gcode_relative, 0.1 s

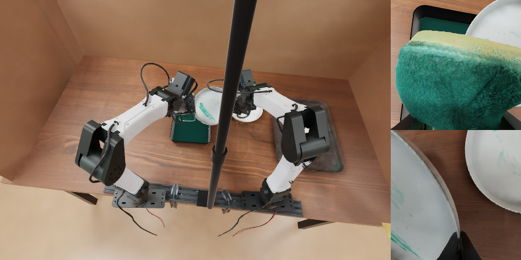R 381 -124 121, 39 17 -91, -14 -96 -24, 2. L 335 80 186, 53 -18 -83, 1 -98 22, 49. Camera -185 49 870, 52 -1 -86, 2 -100 2

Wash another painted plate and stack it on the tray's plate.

T1 G91 G1 X-4.8 Y13.1 Z-0.6 A0.2 B-1.9 C0.6 S0.0
T2 G91 G1 X0.5 Y-0.9 Z-0.1 A1.2 B-0.4 C-1.8 S44.2
